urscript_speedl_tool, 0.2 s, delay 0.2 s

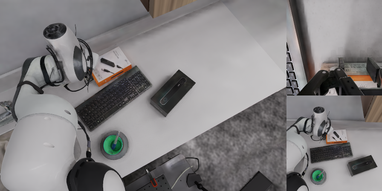R -263 742 348, -1 100 3, -54 -3 84, 40. Camera 776, 0 95 32, 100 0 0

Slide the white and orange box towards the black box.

speedl(in_tool([-0.153, 0.081, 0.009, -0.23, -0.10, 0.41]), a=5)
rq_move(130)
